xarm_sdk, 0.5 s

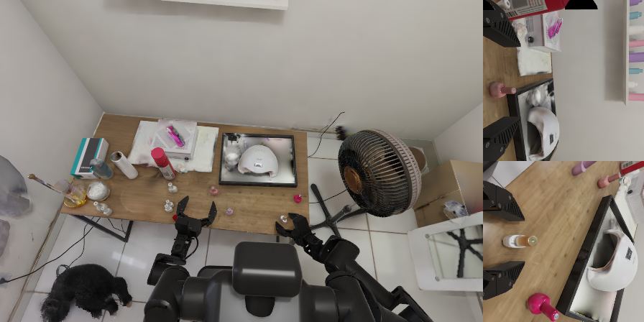R 330 -149 22, 58 41 -71, 58 -81 0, 69. L 380 229 149, 96 -15 -25, -16 -99 -1, 108. Camera 32 58 1183, 46 1 -89, 5 -100 2
right.set_servo_cartesian([329.9, -149.2, 21.7, 179.7, -45.1, 35.8])
right.set_gripper_position(548)
left.set_servo_cartesian([379.8, 229.3, 149.1, -176.9, -75.7, -12.2])
left.set_gripper_position(850)

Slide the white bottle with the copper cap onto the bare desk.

right.set_servo_cartesian([330.3, -150.2, 21.1, 179.8, -45.1, 35.7])
right.set_gripper_position(325)
